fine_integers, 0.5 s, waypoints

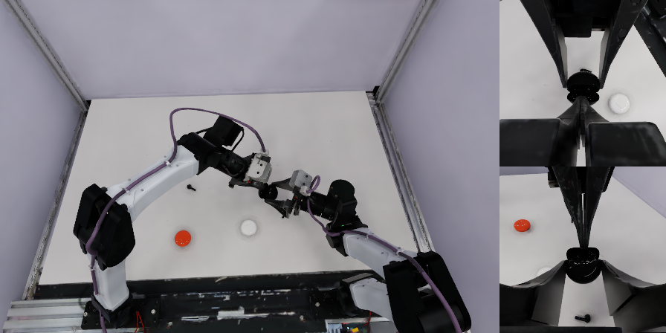R 275 -109 156, 44 90 -8, 90 -42 13, 49. L 289 -80 172, -25 -80 -54, -91 39 -16, 0. Camera -83 -31 918, 50 -2 -86, -4 -100 0
27514,-10890,15596,-15675,-11357,-15683,4945,28894,-7962,17209,11698,-19447,8206,0

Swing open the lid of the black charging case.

27340,-10834,15384,-15701,-11355,-15576,732,29045,-6497,16657,12042,-19658,7779,0
